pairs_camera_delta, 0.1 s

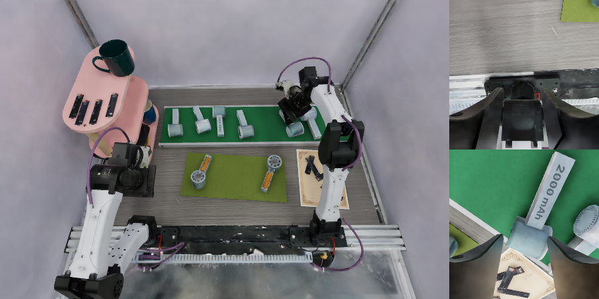R 286 -134 1051, -25 21 95, 76 -56 33, 54. L -268 142 822, 4 17 98, 100 3 -4, 46. Camera 966, -2 -49 -87

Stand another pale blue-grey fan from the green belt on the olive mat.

R: position x=+85 y=-23 z=-8 rotation rx=+0.4 ry=+15.5 rz=+17.1 grip=+1 | L: position x=+0 y=+0 z=+0 rotation rx=+0.0 ry=+0.0 rz=+0.1 grip=-1
